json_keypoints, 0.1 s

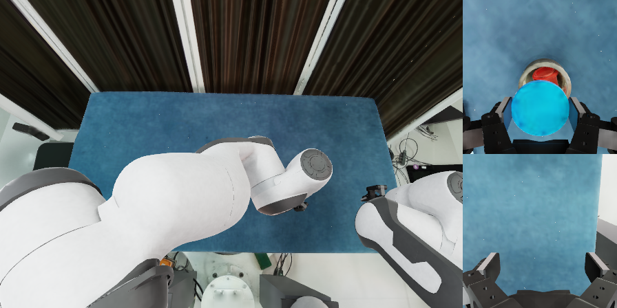R 301 -401 132, 0 0 -100, -100 -3 0, 85. L 356 -164 70, -1 2 -100, -65 -76 -1, 54. Camera 189 -6 869, 36 1 -93, 4 -100 0
{"right": {"points": [301.2, -401.1, 252.2, 353.4, -399.4, 132.1, 248.5, -402.3, 132.3]}, "left": {"points": [357.0, -166.9, 190.3, 331.9, -192.2, 69.9, 380.2, -136.0, 70.8]}}

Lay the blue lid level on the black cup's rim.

{"right": {"points": [301.0, -401.3, 252.3, 353.4, -399.5, 132.2, 248.4, -402.7, 132.3]}, "left": {"points": [363.8, -176.5, 182.9, 352.1, -190.0, 63.0, 374.7, -163.8, 62.8]}}
